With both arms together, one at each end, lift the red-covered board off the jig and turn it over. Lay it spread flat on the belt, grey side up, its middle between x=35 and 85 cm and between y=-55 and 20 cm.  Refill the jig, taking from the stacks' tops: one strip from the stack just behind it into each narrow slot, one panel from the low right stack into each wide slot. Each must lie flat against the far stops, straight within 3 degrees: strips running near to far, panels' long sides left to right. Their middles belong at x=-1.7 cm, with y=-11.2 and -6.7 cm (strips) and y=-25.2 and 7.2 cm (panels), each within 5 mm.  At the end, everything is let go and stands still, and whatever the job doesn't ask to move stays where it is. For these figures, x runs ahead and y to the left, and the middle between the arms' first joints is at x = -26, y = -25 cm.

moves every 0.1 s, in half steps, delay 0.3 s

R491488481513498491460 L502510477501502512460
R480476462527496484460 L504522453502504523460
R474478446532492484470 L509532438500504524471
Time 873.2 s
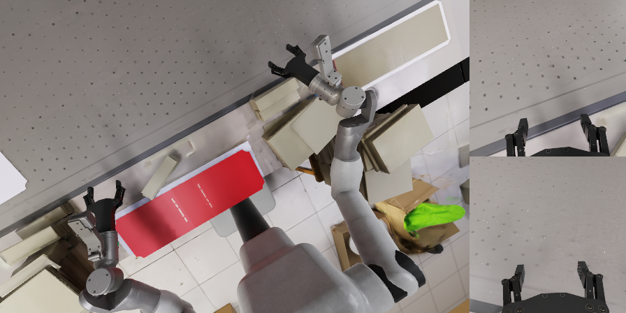C605 R564668304444557560574502567072e626655191 L430671204483560579598500521072e483657088

R481484445532492484489 L510532436500504524489
R490490445532492484500 L511528439501502527500
R491494443531492486500 L513528440499502526500
R499500440529490485500 L514526441500502524500
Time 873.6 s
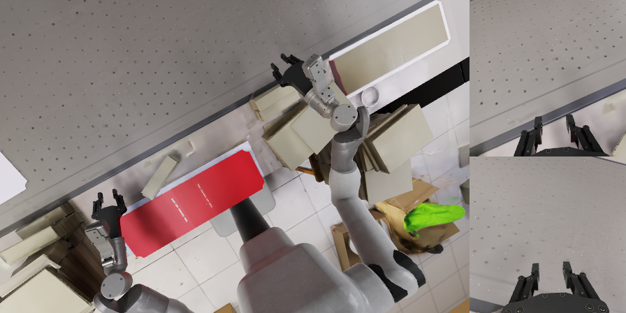C605 R561663297448550569571481568031e629657183 L431674195476554581597515518032e490655078

R503504437529488485500 L513524440502502525500
R510506436531488486500 L516522437500502524500
R512508433531488486500 L517520435497502525500
R518512429529488485500 L517518435499502526500
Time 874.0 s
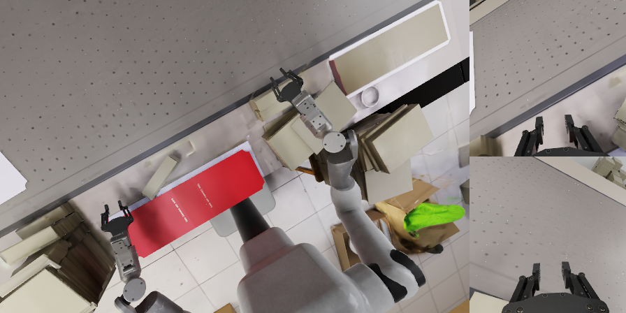C605 R560660286448538577563457564030e635657170 L433678184467547582592535517031e502649065

R519512425528486487500 L518518433500502524500
R515512454515492492500 L512518455499500513500
R517514455513492491500 L510516459497500512500
R521502441523488489500 L511508452500502520500
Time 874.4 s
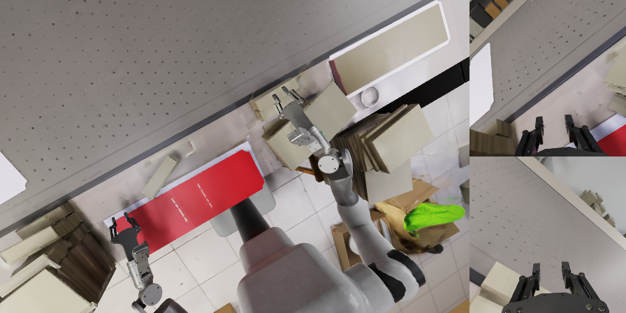C605 R562659273444524579553436556030e645653155 L436680172461539583584553515031e513641056

R521512446516490490500 L510514454498500514500
R521512446513490491500 L509514456499500513500
R522506438518488491500 L511508452499502517500
R523512436518488491500 L511514448498500514500
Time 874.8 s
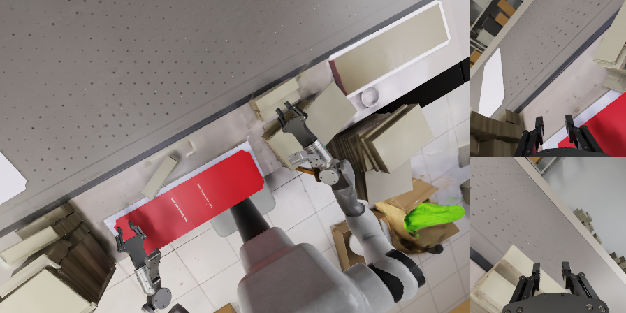C605 R566660263439516578544426550030e653645145 L438682163457534584577563514031e520635052

R525512437515488492500 L511512452498500514500
R527514433513488491500 L511510452499502517500
R526514430514488489500 L513510449499502517500e509470486
R516510457508492493500 L507510466498500508500e498476486
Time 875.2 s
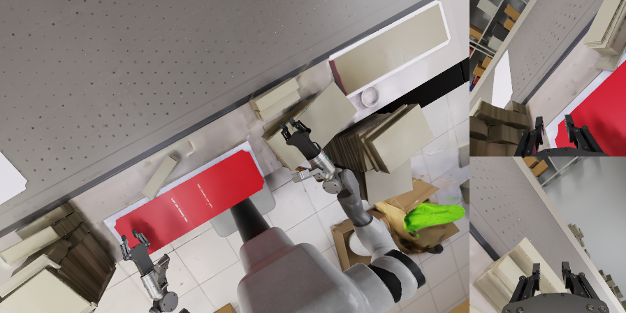C605 R569660251434509574536417543030e658637137 L440683155454529584569571513031e525629049

R518510457507492494500 L510512469497502507500
R521506441511488494500 L511506463498504514500
R524516430510486492500 L512512450497502516500
R515512458505492494500 L506508468498500508500
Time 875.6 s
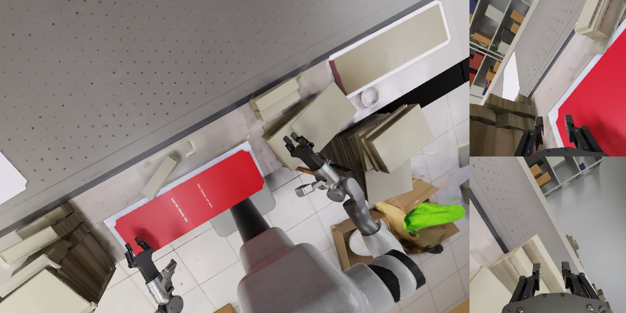C605 R573661239429506570528412537030e662628130 L442684147453524585561578511031e527625047

R517512459505492494500 L506508468498502508500e494486493
R519510440510486493500 L507506461500504515500e493486492
R522518429508484493500 L511514452497504516500
R515514458504492495500 L507510470498502508500
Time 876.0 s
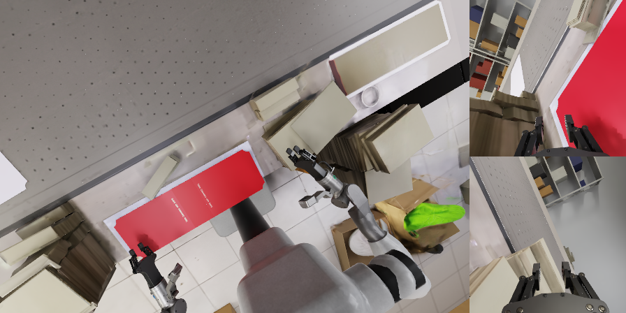C605 R576663228423504564522408532030e664620126 L444685140452520586553584510031e529623047

R510516459504492495500e495486482 L505510469498500508500
R510516441507486494500e494482480 L508508464500504515500
R516522432507484494500 L508512455499504517500e493498497
R511516461504492495500 L502508472498500508500e489496495
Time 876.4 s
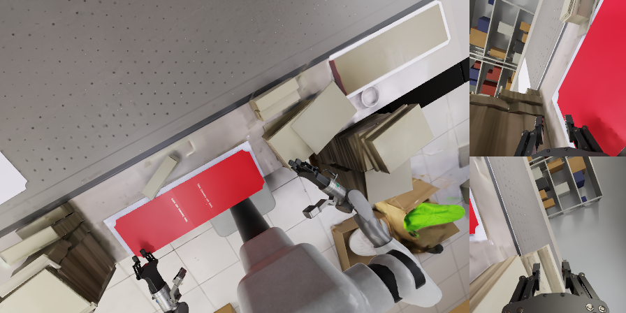C605 R579664217418503557515405528030e666614124 L446686133453516587545589508031e529621046

R507522461504490495500 L506512478498502508500
R502528444509484495500 L507514475498506514500
R503536433507482494500e499500497 L504518469497504516500
R502522461503490497500e494502493 L500510480499502511500
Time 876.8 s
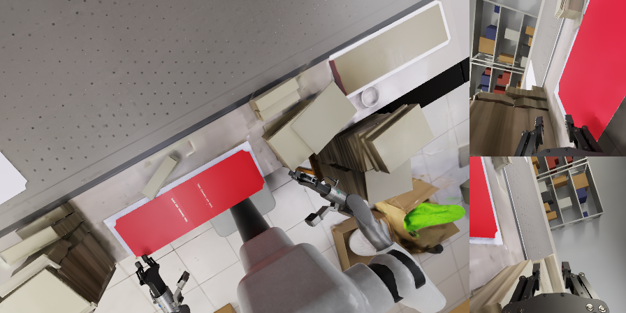C605 R581668206413503549510403523030e665611121 L448688127454512588536593506031e528621046

R496530471503490499500 L499512484500502509500
R487544461510484498500 L499514482500504515500e478510499
R485554456512482497500 L499520478499504517500e476514500
R480558467512484499500 L501524483497506516500
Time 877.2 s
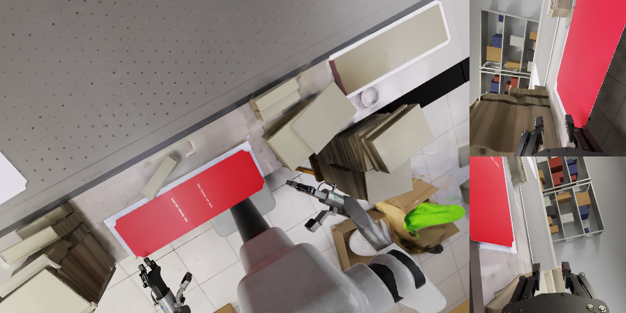C605 R581673196408504540504402519030e665612122 L449690122455509589527596504031e527623047

R476564476512486499500 L499526488497504516500
R475560482512488499500 L497524492498504514500
R483538490506492501500 L498516495500504509500
R486530498504494500500 L496514498498502508500
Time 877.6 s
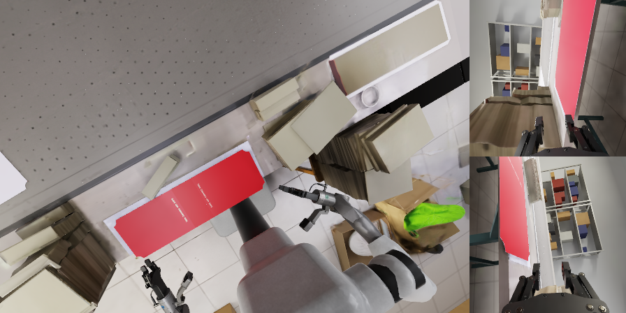C605 R577684188404502528501401511030e665619126 L449694118458505591515599502031e523626047

R485532500507494499500 L495516502498502508500
R486530502506494501500 L497514503500502509500
R488524501504496502500 L497512503499502506500
R491520500504498500500 L497510503500502504500
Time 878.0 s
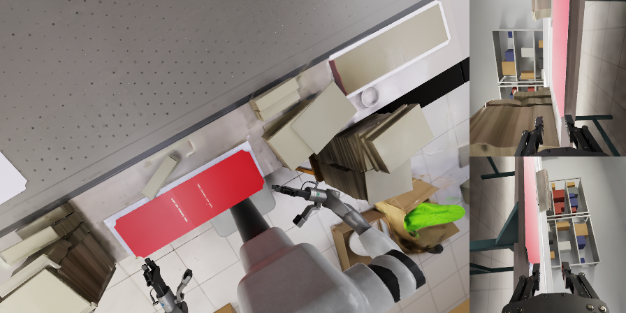C605 R574693185403502523500400506030e663627130 L449697117460502592508600501031e520630048

R491516500e501512521 L497506501500502504500
R491514500502498501500e503510521 L497506501498500504500
R495514497503496499500 L499506502498500504500
R494512499 L499506502
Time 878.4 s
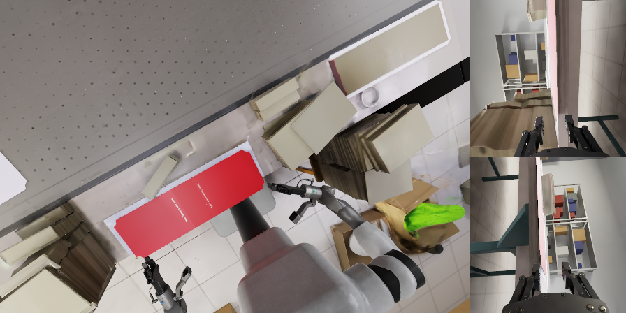C605 R571697186402501520500400502030e661632133 L448699117461501592503600501031e518632050

R494512499504498502500 L499506502500502504500
R496510500 L499504502
R497506501
Le506506505
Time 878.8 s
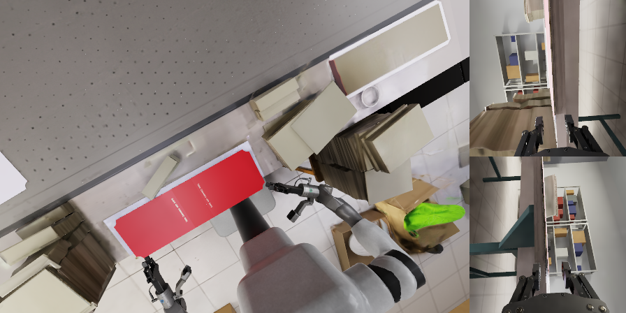C605 R570700185402500519500400500030e661633136 L448700117462501592501600500031e517633050

Le506506505
hold
hold
hold
